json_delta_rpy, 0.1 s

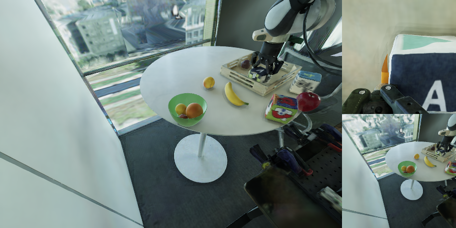R 526 -108 56, 0 0 -100, -100 3 0, 70. Camera 153 539 448, 65 -26 -71, -44 -90 -8

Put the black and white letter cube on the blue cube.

{"arm": {"position": {"x": -0.4, "y": 0.4, "z": 10.3}, "grip": 0.33}}
